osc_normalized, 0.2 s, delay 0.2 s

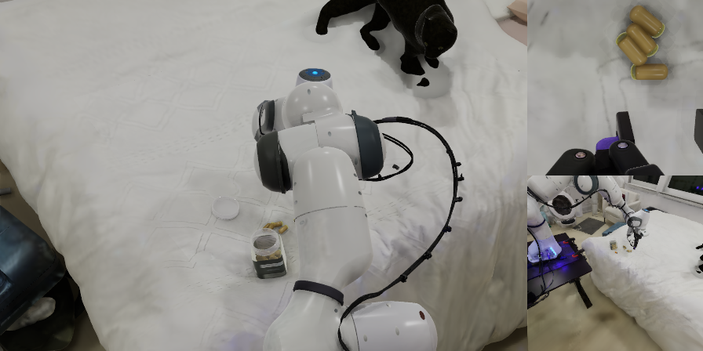R 669 -285 70, 0 1 -100, 78 63 0, 42. Camera -607 420 1454, 67 -31 -68, -42 -91 0

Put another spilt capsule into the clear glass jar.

[-0.012, 0.028, -0.053, -0.002, -0.002, 0.048, 0.04]
